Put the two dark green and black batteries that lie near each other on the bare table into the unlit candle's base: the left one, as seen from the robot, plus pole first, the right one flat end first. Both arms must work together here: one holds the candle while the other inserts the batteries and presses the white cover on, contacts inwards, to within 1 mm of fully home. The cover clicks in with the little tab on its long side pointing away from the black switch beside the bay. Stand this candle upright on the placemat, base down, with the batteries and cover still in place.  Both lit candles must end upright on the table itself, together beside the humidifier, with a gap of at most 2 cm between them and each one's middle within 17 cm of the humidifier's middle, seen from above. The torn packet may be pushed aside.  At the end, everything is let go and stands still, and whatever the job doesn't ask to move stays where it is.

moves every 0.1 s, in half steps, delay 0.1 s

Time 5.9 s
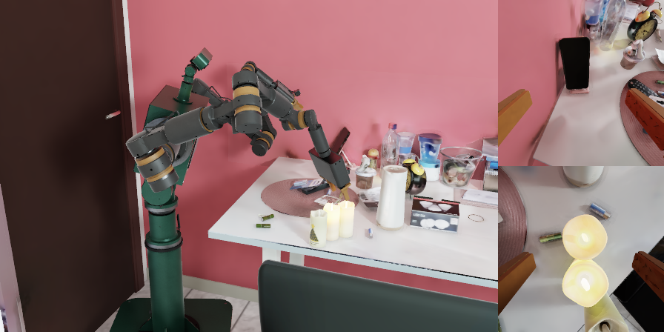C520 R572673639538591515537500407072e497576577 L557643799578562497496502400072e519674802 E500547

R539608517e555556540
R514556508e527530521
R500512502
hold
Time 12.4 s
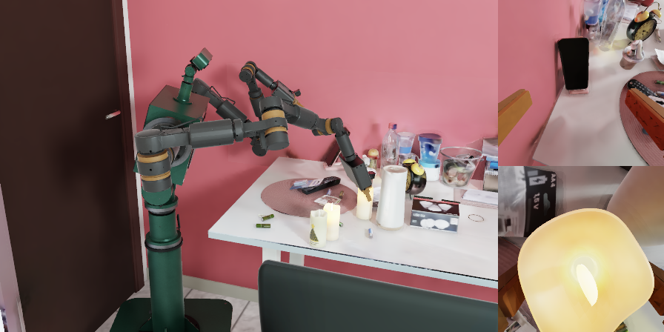C520 R601689674541591507517500401064e516601621 L557643799578562497495502400072e519674801 E500547

hold
hold
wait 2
R494486500
R488472498
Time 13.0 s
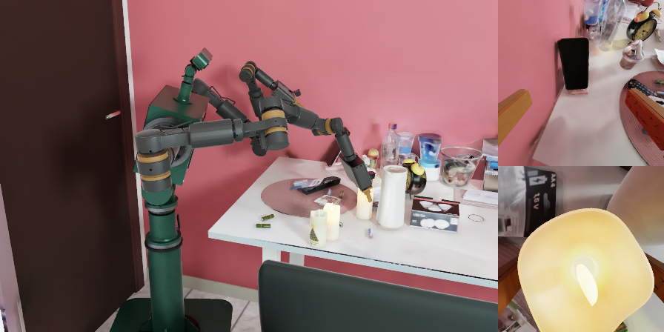C520 R600689674541591507517500401071e515600620 L557643799578562497495502400072e519674801 E500547

R484458497
R480450497
R478440497
R474434495
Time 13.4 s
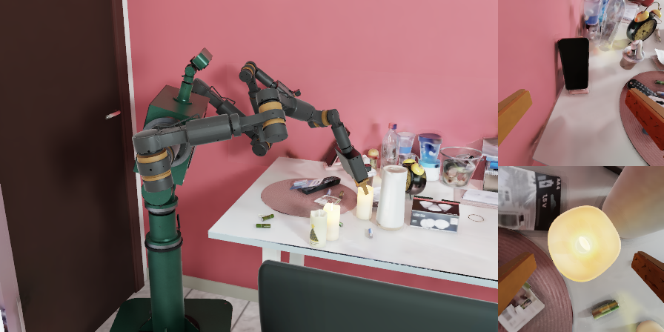C520 R596680673540591506517499401071e513594618 L557643799578562497495502400072e519674801 E500547

R486460496
R500490500
hold
hold
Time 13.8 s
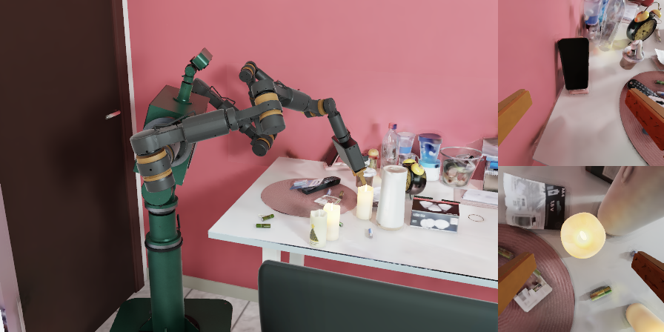C520 R594672673541591507517500401071e510588616 L557643799578562497495502400072e519673801 E500547

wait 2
R498502492e500498490
R493504468498494502500e501494468
R484506440496490504500e500490438
R473508419496486504500e497486410
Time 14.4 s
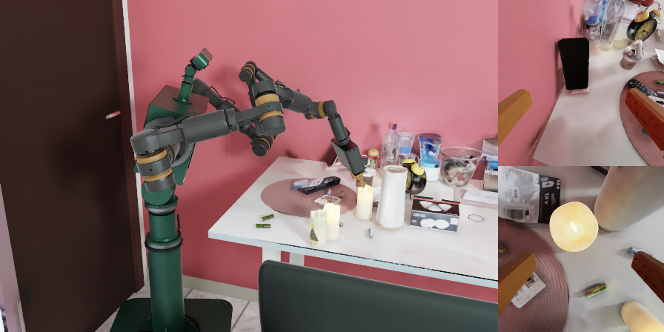C520 R592674668539592507520499402071e510587611 L557643799578562497495502400072e519673802 E500547

R461508407496482504500e488484390
R449504402496480502500e478484379
R435500406500476502500e468486371
R425494416502476502500e458490371
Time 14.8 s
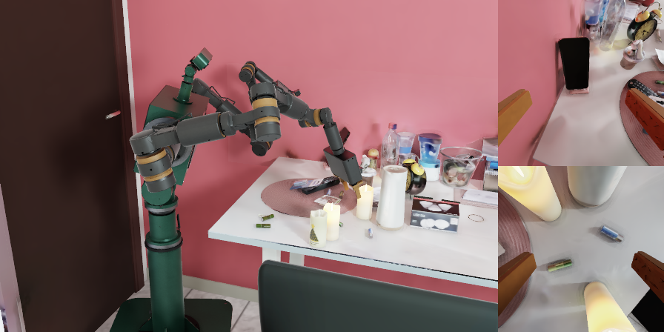C520 R582676649535593510535497406071e507585588 L557643799578562497495502400072e519673802 E500547

R422490428504478500500e450496379
R424486444506478498500e447500392
R431484458506480498500e449502411
R445488474506486498500e458502435
